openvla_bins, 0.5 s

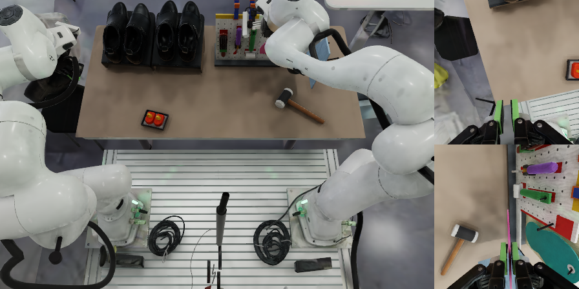R 195 -369 1116, 1 6 100, 1 -100 6, 4. L -497 -241 1090, 2 22 98, 99 16 -6, 10. Camera 1175, 0 -39 -92

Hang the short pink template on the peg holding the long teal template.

167 96 141 89 128 129 0 128 128 128 128 128 128 30
